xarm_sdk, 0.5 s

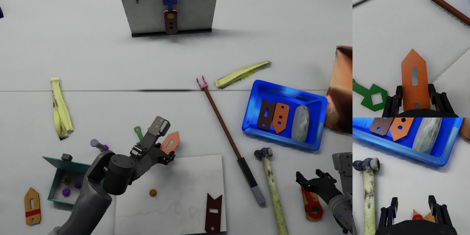R 520 -387 75, 58 7 -81, 12 -99 0, 56. L 593 65 65, 39 -37 -84, -50 -86 15, 47. Camera 451 8 864, 30 3 -95, 2 -100 -2
right.set_servo_cartesian([520.4, -387.3, 75.4, 179.8, -35.9, 7.0])
right.set_gripper_position(655)
left.set_servo_cartesian([592.7, 65.0, 64.8, 170.2, -31.0, -25.1])
left.set_gripper_position(553)

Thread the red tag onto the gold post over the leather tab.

right.set_servo_cartesian([432.7, -413.3, 51.6, 180.2, -36.1, 17.6])
right.set_gripper_position(657)
left.set_servo_cartesian([521.4, 150.8, 84.5, 180.2, -23.1, -16.8])
left.set_gripper_position(23)
